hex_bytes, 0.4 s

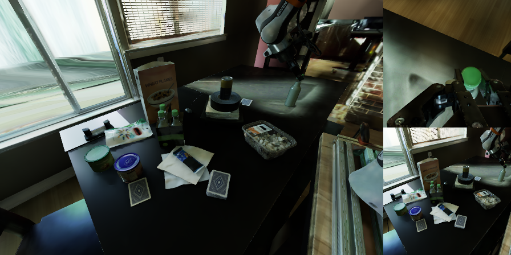R 516 253 727, 62 75 -23, -34 0 -94, 26. Camera 463, -2 59 81, 100 4 0

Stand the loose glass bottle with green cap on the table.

8AE59297678080189CE25
